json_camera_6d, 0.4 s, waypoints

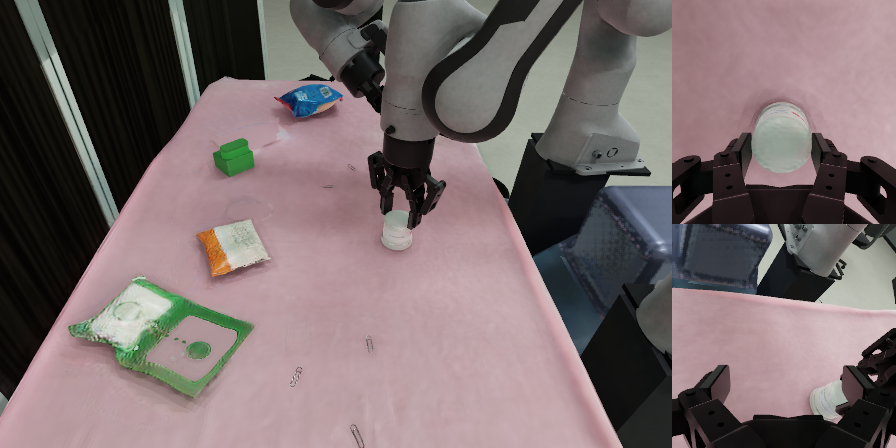R 127 -173 795, 59 80 -11, -33 11 -94, 85. L 107 -20 720, 0 77 64, 71 45 -54, 46. Camera 507, 0 -77 -64
{"right": {"position": [0.127, -0.173, 0.795], "rotation": [0.739, -0.585, -0.333, -0.331, 0.115, -0.936], "gripper": 0.085}, "left": {"position": [0.107, -0.020, 0.720], "rotation": [0.702, -0.454, 0.549, 0.712, 0.448, -0.540], "gripper": 0.046}}

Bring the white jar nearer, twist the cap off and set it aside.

{"right": {"position": [0.107, -0.105, 0.786], "rotation": [0.462, -0.577, -0.673, -0.775, 0.106, -0.623], "gripper": 0.085}, "left": {"position": [0.104, -0.020, 0.722], "rotation": [0.702, -0.454, 0.549, 0.713, 0.446, -0.542], "gripper": 0.006}}
